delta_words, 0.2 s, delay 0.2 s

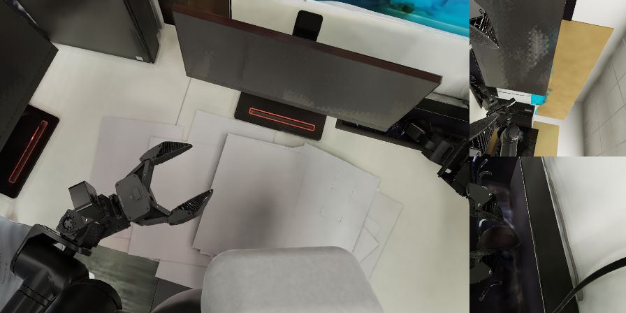R 466 1131 322, -15 75 64, 89 39 -25, 36. L -53 807 159, 89 -11 44, 42 -18 -89, 92. Camera 1129, 0 98 21, 100 0 0

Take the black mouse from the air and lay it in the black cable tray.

R down 7 tipaway 0 close 21 L right 0 tipaway 0 close 1
